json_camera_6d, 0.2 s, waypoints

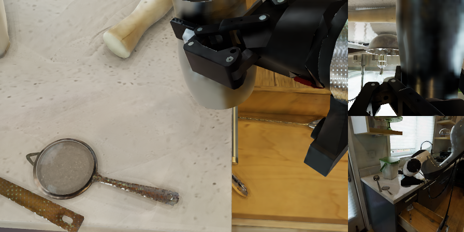R 31 -110 464, -65 -35 67, -69 65 -32, 74. Camera 525, 1 -46 -89
{"arm": {"position": [0.031, -0.110, 0.464], "rotation": [0.326, 0.671, 0.666, -0.688, 0.651, -0.320], "gripper": 0.074}}

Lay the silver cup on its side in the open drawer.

{"arm": {"position": [0.069, -0.113, 0.458], "rotation": [0.418, 0.678, 0.604, -0.665, 0.681, -0.305], "gripper": 0.033}}
